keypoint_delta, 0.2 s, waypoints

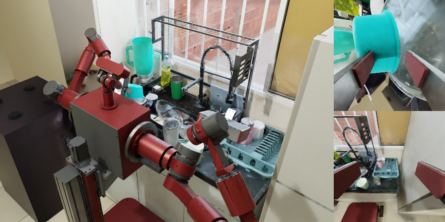R 248 634 858, 58 37 72, 78 1 -63, 92. L -247 923 1532, 14 73 67, -20 68 -71, 51. Camera 1125, 0 56 83, 100 0 0

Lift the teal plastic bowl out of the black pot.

R500500500503500497496499503 L501500501498502500500494505
